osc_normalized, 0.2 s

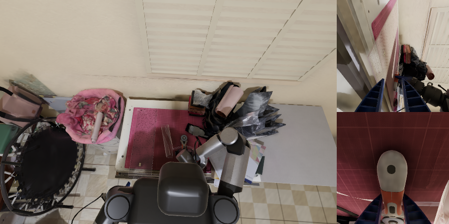R 301 -84 20, 38 0 -92, -1 100 -1, 28. L 66 252 50, 94 -32 -14, 13 -4 99, 27. Camera 53 21 1173, 42 1 -91, 5 -100 1

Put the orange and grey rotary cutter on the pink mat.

[0.006, -0.001, -0.001, -0.002, -0.007, -0.004, 0.02, 0.000, 0.000, 0.000, 0.000, 0.000, 0.000, 0.45]
